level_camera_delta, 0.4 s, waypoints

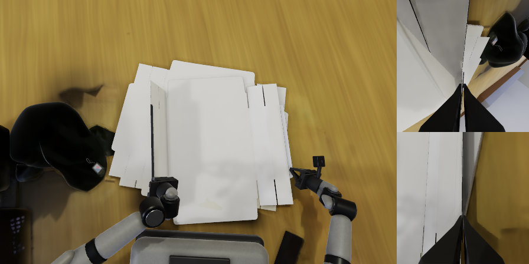R 400 916 24, -43 75 51, 88 46 7, 2. L -163 810 -15, -55 75 36, -82 -57 -8, 4. Camera 970, 0 98 20, 100 0 0

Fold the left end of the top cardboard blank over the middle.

R500501499500500500498 L496500498500501499496
